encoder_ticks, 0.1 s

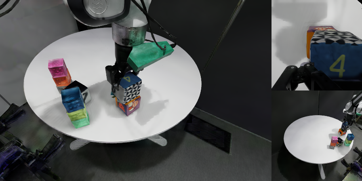R joints -14 30 -11 -117 10 145 -102, 535 -248 155, -2 1 -100, -94 33 2, 68. Camera 247 -426 493, 61 29 -74, 50 -87 7
1890,2393,1923,720,2163,3701,892,68

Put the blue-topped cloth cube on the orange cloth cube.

1885,2441,1933,751,2173,3731,885,28
